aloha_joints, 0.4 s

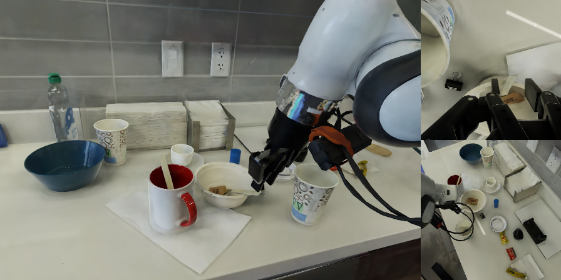R joints 2 -4 12 -152 -14 164 27, 473 116 108, 26 -1 -97, 0 100 -1, 36. Camera 219 495 407, 67 -60 -44, -64 -76 7
[0.030, -0.062, 0.204, -2.652, -0.244, 2.861, 0.472, 0.41]

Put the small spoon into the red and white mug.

[0.028, -0.059, 0.210, -2.644, -0.243, 2.852, 0.474, 0.41]
